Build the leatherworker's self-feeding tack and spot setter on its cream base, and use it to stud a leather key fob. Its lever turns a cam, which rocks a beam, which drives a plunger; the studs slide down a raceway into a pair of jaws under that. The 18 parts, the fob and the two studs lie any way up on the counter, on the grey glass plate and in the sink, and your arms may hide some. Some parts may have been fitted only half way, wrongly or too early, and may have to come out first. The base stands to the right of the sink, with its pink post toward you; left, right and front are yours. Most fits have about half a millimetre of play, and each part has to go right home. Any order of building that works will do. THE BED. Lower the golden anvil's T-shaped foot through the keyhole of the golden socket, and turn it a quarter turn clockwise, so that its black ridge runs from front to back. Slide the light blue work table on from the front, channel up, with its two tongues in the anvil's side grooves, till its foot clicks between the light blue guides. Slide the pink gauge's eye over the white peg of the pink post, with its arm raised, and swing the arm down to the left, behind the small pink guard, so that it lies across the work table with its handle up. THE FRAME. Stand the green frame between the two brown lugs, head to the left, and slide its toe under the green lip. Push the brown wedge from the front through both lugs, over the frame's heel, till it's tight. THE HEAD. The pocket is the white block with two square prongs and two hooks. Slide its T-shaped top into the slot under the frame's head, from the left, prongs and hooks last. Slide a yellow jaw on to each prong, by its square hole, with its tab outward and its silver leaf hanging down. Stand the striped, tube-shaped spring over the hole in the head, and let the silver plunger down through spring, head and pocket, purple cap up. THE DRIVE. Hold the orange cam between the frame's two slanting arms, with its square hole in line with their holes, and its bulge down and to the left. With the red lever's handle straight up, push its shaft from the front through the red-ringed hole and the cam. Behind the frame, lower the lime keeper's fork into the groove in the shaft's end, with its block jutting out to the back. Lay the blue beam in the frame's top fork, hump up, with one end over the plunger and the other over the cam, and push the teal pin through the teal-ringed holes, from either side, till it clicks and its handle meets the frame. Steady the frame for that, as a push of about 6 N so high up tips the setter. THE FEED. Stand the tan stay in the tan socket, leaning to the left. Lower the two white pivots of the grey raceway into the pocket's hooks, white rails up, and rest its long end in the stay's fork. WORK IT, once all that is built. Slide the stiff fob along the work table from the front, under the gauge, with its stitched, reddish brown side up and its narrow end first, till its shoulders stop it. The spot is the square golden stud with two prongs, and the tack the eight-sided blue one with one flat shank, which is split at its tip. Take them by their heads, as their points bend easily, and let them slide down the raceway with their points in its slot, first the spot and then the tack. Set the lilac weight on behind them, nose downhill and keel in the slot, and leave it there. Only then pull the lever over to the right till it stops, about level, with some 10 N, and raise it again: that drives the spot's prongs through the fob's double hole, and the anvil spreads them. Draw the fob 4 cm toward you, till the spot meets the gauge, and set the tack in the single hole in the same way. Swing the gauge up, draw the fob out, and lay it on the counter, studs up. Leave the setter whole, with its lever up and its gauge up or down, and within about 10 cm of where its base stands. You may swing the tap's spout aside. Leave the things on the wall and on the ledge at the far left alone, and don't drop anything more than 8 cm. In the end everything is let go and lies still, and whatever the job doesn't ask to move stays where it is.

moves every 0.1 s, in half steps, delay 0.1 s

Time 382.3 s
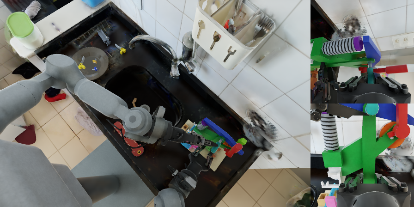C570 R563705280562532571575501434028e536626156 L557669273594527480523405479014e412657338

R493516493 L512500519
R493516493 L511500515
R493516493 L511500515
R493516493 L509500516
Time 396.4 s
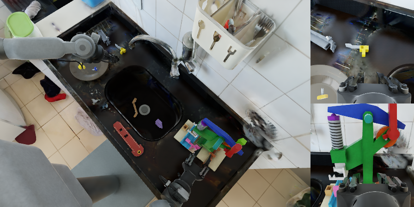C570 R555701271562534571575501434044e532623147 L449721396526587543589496454029e347631345

L501504524503500503500
L501502521
L502502514503500503500
L501500516
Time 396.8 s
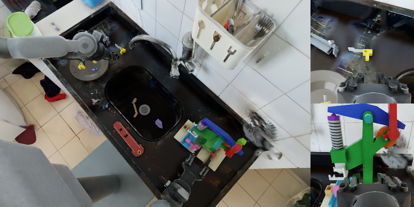C570 R555701271562534571575501434044e532623147 L449722400524587544589498455029e348632345

L505502512
Re495506494 L502500514
Re495506494 L502500511503500500500
L503498509
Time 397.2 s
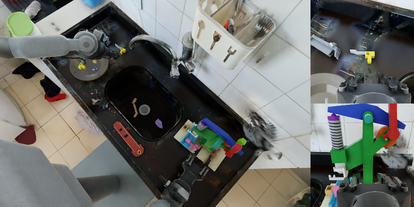C570 R555701271562534571575501434044e532623147 L448723403523586545589500455029e349632346

L506500503
L504498502
L504498502
L504498502
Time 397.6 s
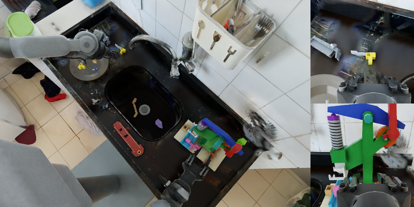C570 R555701271562534571575501434044e531624147 L448723403523586545589500455029e350632346

L504498502
L503498500
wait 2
L512506519
L520512533
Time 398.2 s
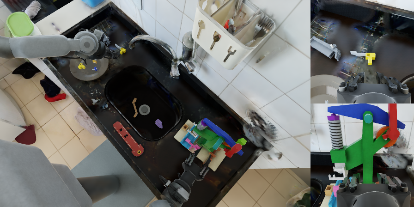C570 R555701271562534571575501434044e531624147 L449723404523586545589500455029e350633346

L514512533
L506516527
L506520521
L505520517
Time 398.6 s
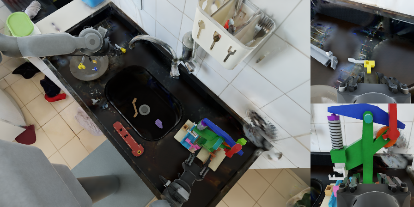C570 R555701271562534571575501434044e531624147 L452725409524586546589500455029e355635347

L502516514e515492508
L502512511e514488509
L502510511
L503512509
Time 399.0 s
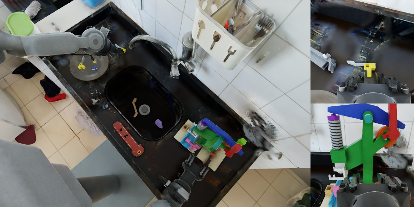C570 R555701271562534571575501434044e531624147 L453728412523586546589500455029e358635348

L503512509
L501512507
L498508504
L497504500e503492503
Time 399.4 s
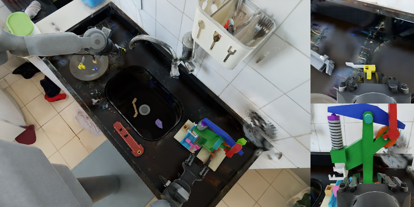C570 R555701271562534571575501434044e531624147 L454730413523586546589500455029e359635349

L497502500e501492504
hold
hold
hold
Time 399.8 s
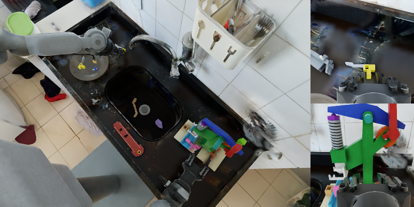C570 R555701271562534571575501434044e531624147 L454730413523586546589500455029e360634349

hold
hold
L497502500
L497502500
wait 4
L499502499500500500471
L499502499500500500471
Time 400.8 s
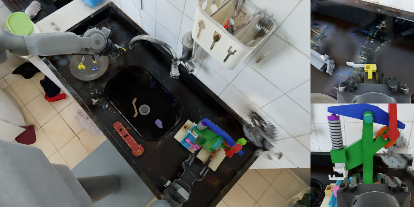C570 R555701271562534571575501434044e531624147 L454730413523586546589500455024e360634349

L500500500500500500481
L500500500500500500491
L500500500500502500491
L500500500500502500491
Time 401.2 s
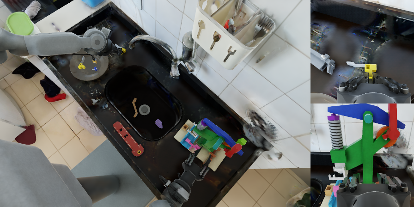C570 R555701271562534571575501434044e531624147 L454731413523586546589500455010e359634349

hold
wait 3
L500492500
L500484500
L503462500
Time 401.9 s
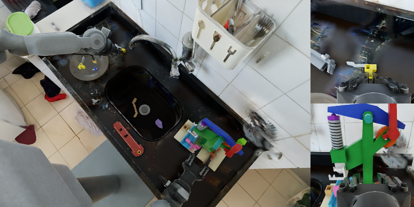C570 R555701271562534571575501434044e531624147 L453730413523586545589500454010e359634349

L506446500
L526452478496500490491
L544472454491502481491
L549484438488504481491
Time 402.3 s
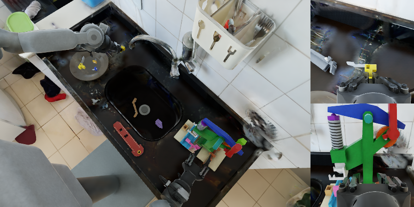C570 R555701271562534571575501434044e531624147 L455723410526586543589496454010e357632349

L543486438488504481491
L548484440489504480491
L545486439488502481491
L546484438487502480491
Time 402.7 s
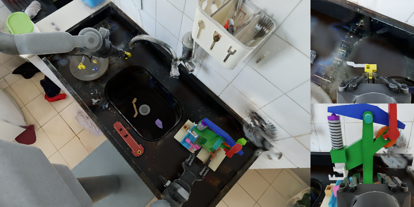C570 R555701271562534571575501434044e531624147 L464721398538586535586480453010e354631348

L545482439488504478491
L545484439488504481491
L545486437488502481491
L548484437489502480491
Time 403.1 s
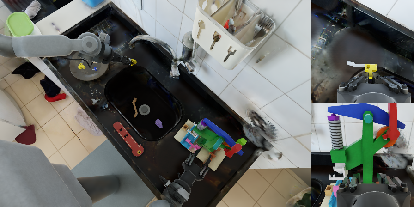C570 R555701271562534571575501434044e531624147 L473719385550582526582465454010e352632347

L545486437488504481491
L545484439488504481491
L546484441487502480491
L545486437487504480491
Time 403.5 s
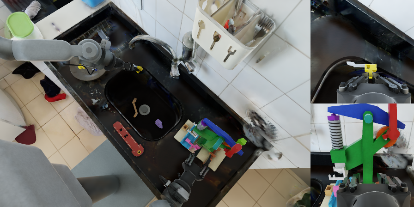C570 R555701271562534571575501434044e531624147 L481716373561577518575450457010e351633346

L545486437488504481491
L545484437488502481491
L548484434487504480491
L546484435487504480491
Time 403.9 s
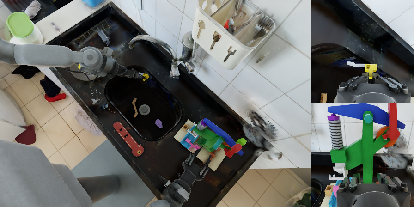C570 R555701271562534571575501434044e531624147 L490714361571569510567437460010e352635346

L546484438488502481491
L545484437488502481491e507534490
L545484437487504480491e509538489
L543484438487504480491
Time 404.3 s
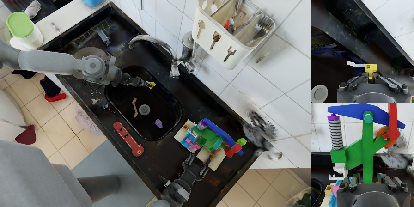C570 R555701271562534571575501434044e531624147 L498712348580560502557425465010e354640345

L545484439488502481491
L545484439488502481491
L545484437487502480491
L545486439487502480491
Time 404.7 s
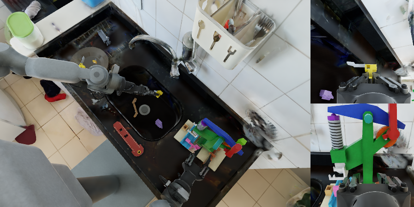C570 R555701271562534571575501434044e531624147 L507709335588548496545416471010e357647343

L543488441488502481491
L542488442488502481491e521550478
L540488441488502481491e522552474
L542488442487502483491
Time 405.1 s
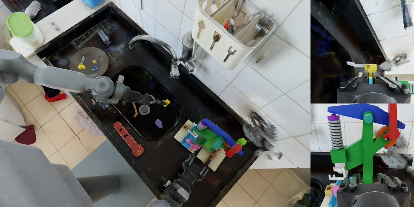C570 R555701271562534571575501434044e531624147 L516706323593535490532408478010e361655340

L543486444488502481491
L545486445487502480491
L542490442487502483491
L540492443487502483491
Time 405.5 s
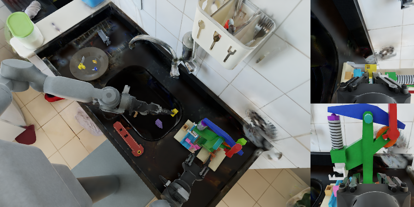C570 R555701271562534571575501434044e531624147 L524703310597521485519403487010e367663336

L539490448489502483491e530550461
L525498468493500490491e518536470
L521494478493500490491
L522490480493500490491
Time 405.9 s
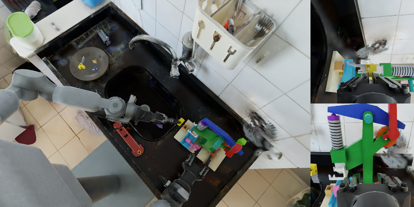C570 R555701271562534571575501434044e531624147 L530702301598510483509401493010e373671330

L521494475495500491491
L516496479496500493491
L513498485496500496491
L510498488496500496491
